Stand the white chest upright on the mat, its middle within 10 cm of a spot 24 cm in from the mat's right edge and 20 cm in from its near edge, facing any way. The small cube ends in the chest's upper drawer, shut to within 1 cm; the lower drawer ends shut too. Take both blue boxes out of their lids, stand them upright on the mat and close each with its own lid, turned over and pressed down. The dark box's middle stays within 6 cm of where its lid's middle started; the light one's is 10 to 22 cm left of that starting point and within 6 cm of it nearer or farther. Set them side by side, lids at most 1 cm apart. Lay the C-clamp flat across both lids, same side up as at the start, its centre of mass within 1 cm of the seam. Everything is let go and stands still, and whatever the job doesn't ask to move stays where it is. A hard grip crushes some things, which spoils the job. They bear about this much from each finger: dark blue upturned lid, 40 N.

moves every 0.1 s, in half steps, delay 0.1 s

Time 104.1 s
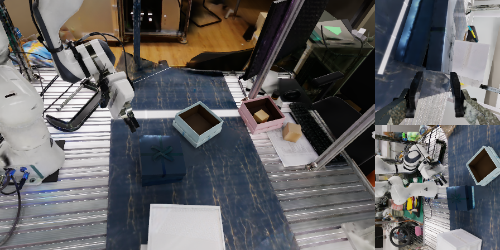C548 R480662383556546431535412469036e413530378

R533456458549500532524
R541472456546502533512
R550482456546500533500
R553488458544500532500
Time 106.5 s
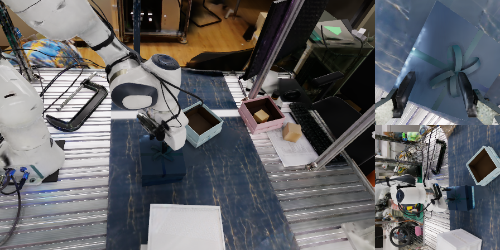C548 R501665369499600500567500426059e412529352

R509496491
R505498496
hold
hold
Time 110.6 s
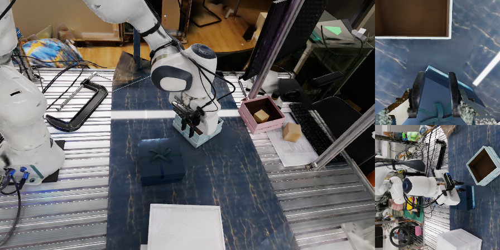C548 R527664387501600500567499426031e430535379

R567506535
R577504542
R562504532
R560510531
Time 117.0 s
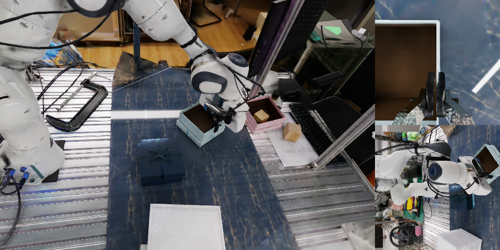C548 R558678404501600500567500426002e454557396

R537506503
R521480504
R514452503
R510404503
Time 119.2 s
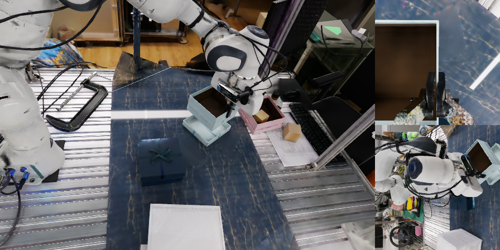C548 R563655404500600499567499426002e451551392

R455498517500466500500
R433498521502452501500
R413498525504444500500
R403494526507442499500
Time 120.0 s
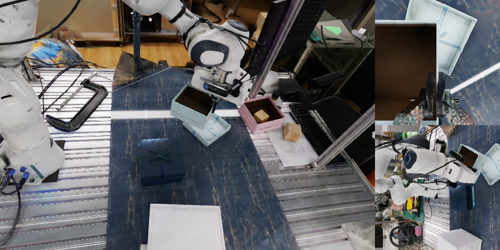C548 R547656410498600496592500460002e442544389

R399492526508438497500
R399492526508438497500
R399492524508438497500
R399492524508438497500
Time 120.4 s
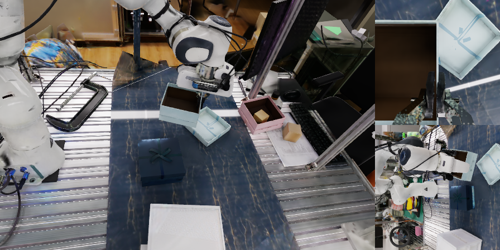C548 R535656413499600496599501489002e435538385

R405498523508442497500
R410506521506446497500
R428530517506456497500
R442554513506464497500
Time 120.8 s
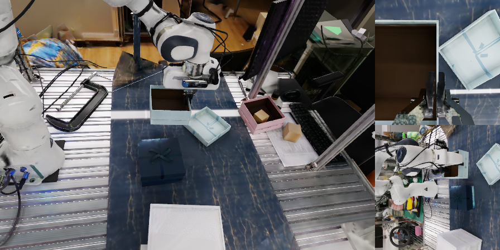C548 R524657417499600497599501515002e429535381

R462574507505476498500
R477580506505486498500
R490578506505492498500
R499558506505494498500
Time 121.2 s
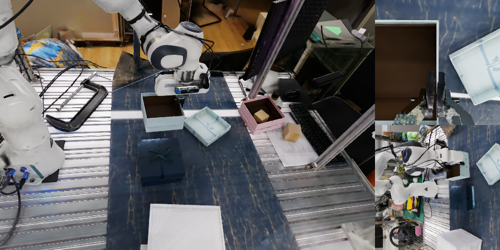C548 R518667417500600497597501526002e429535382

R501550507507496499500
R503540508507496499500
R503534508507496499500
R504532509507496499500
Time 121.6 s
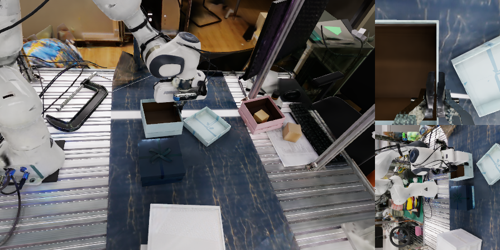C548 R517674417500600496596501526002e433538386

R504528509507496499500
R504520509507498499500
R506520510507498499500
R508518511508498497500
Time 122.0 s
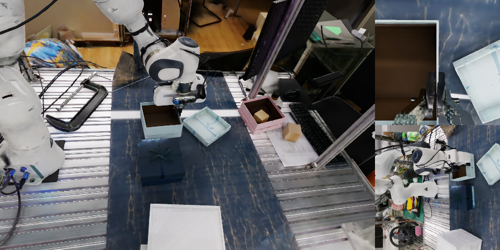C548 R517678417499600496596502526002e435539388

R508520511508496497500
R508522511507496499500
R507518508507496499500
R507512508507498499500
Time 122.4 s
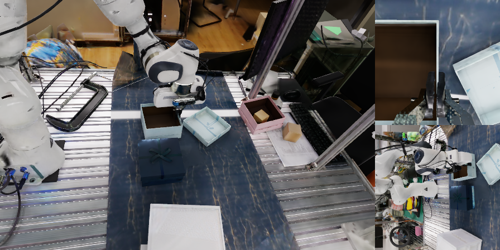C548 R517680417500600496596501527002e436540389

R507506508507498499527
R506504510507498499527
R506504510507498499516
R503506511507498499500
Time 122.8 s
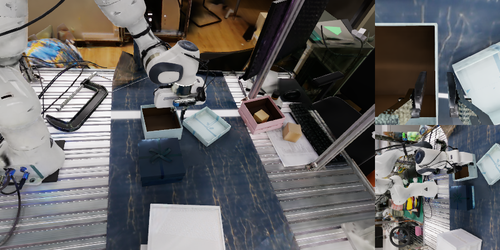C548 R518681417500600497596501526026e437541389

R503506506
R503506504
R502504501
hold
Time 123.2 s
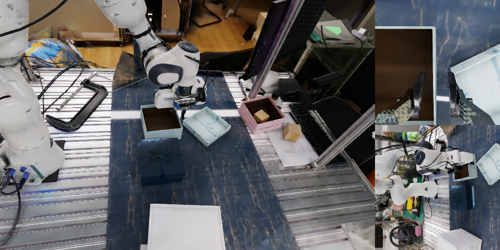C548 R518681418500600499596500527027e437541389

hold
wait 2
R500474500
R500448500
R505420494500492500500
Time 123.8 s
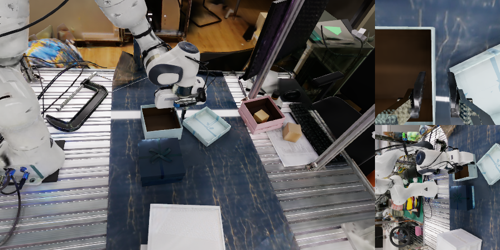C548 R519681419501600500596500527027e437541388

R507398486497486501500
R518412469497470501500
R530436455497458501500
R539466446497450501500
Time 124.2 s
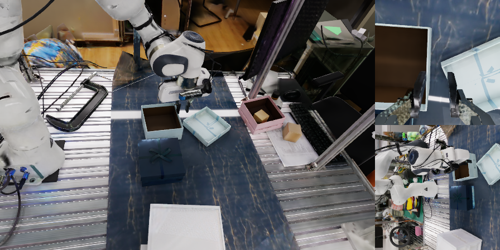C548 R523670419501600501593498536027e434538385

R546488443495446502500
R546510450495450502500
R548524460494454503500
R540544471494468503500
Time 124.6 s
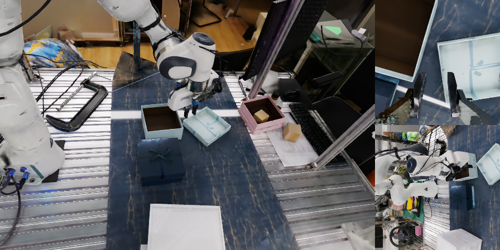C548 R530668411502600502580497560027e436538382

R531552480495480504500
R523552490496490503500
R520544492499494502500
R515530497
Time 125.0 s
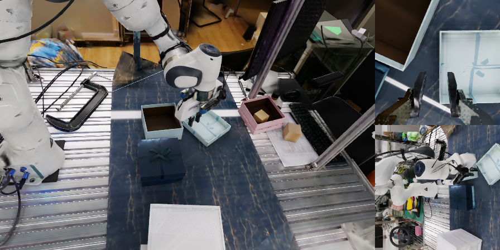C548 R534675407501600500573499568027e442542383

R512522495
R511516497
R509514496
R508516497
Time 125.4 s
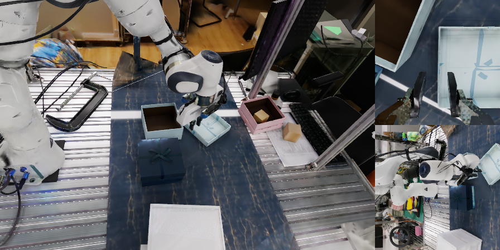C548 R536679406501600500572500569027e446544385

R506518497
R506518497
R506512497
R505506498
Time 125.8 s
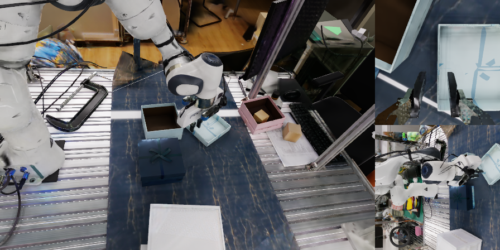C548 R536681406501600500572500569027e447545385

R504502500
hold
hold
hold
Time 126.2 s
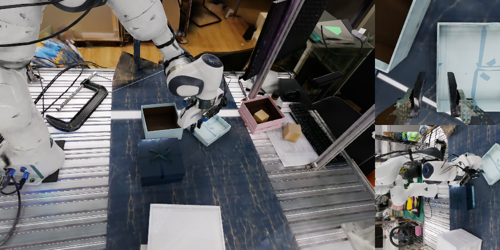C548 R537682406501600500572500569027e448546385

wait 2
R501510498
R501520498500498500500
R501534498
R501546498
R503542499
R503536499
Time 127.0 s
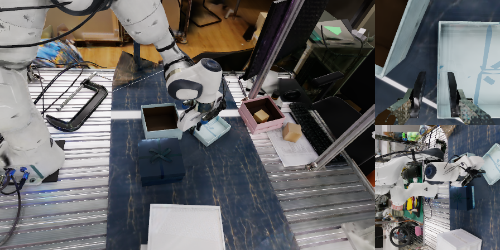C548 R537686405501600500572500569027e450548386

R504520502
R504508502
hold
R502496501
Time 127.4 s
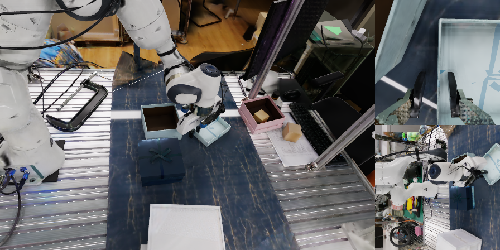C548 R537690405500600500572500570027e452550387

R500496500500500500495
R500496500500500500495
R498498499500500500490
R497498501500500500490
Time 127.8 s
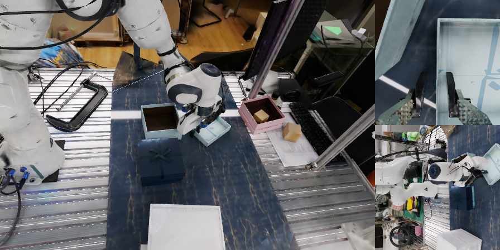C548 R537690406501600500572500570022e452550387

R497498501500500500490
R497498501500500500492
R497498501500500500495
hold
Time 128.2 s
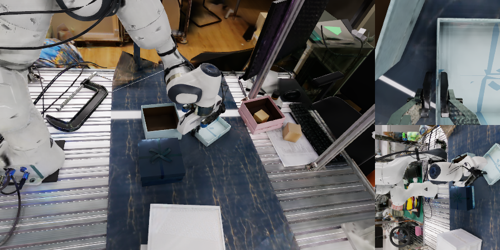C548 R537690406501600500572500570008e452550387

hold
hold
hold
R498498499500500500495
R498498499500500500495
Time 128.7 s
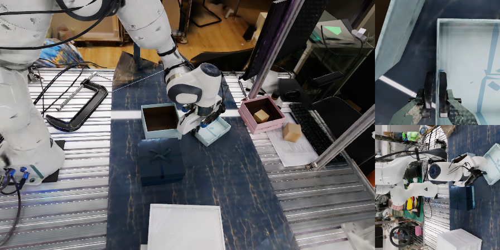C548 R537690406501600500572500570004e452550387

hold
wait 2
R498472499500500500505
R498448499
R496400498
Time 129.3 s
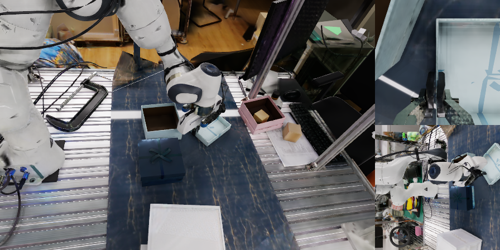C548 R538689406501600500572499570002e451549386

R493360496
R491358491
R489372490
R486420488493502501500
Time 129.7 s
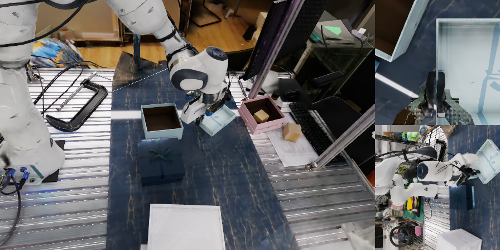C548 R539672407501600503571497571002e445543382

R486466488493502501500
R487498486492502503500
R491510486492504503500
R495510488490504502500
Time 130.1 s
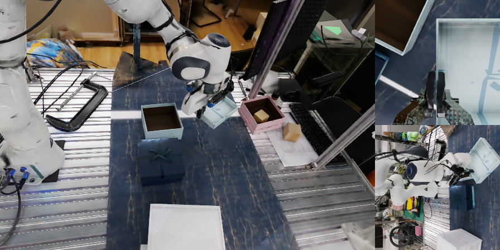C548 R538664407501600503571497571002e440539379

R498506487491504500500
R499504493493502501500
R500504496
R502502496
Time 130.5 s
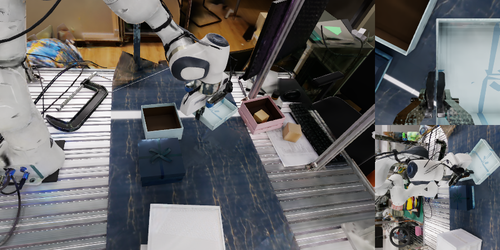C548 R537664406501600500571499570002e439539380

R504502497
R504502500
R504502502
R504500502
